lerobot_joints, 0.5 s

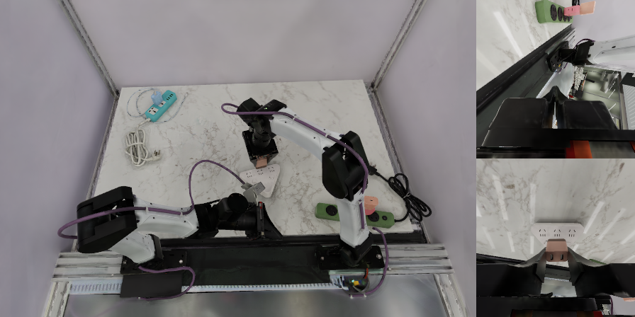R joints 39 117 101 -64 4 25, 310 -43 109, 19 7 -98, 26 -97 -2, 42. L joints -73 82 29 26 11 -72, 50 -79 117, 7 -89 -45, -16 -45 88, 0. Camera -193 18 956, 52 2 -86, -1 -100 -3
{"right_j1.pos": 38.7, "right_j2.pos": 117.0, "right_j3.pos": 101.0, "right_j4.pos": -63.6, "right_j5.pos": 4.4, "right_j6.pos": 24.7, "right_grip.pos": 49, "left_j1.pos": -72.8, "left_j2.pos": 82.1, "left_j3.pos": 28.7, "left_j4.pos": 26.2, "left_j5.pos": 10.9, "left_j6.pos": -72.0, "left_grip.pos": 0}

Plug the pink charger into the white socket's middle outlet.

{"right_j1.pos": 38.8, "right_j2.pos": 118.7, "right_j3.pos": 100.3, "right_j4.pos": -62.9, "right_j5.pos": 4.3, "right_j6.pos": 25.1, "right_grip.pos": 0, "left_j1.pos": -72.8, "left_j2.pos": 82.1, "left_j3.pos": 28.7, "left_j4.pos": 26.2, "left_j5.pos": 10.9, "left_j6.pos": -72.0, "left_grip.pos": 0}
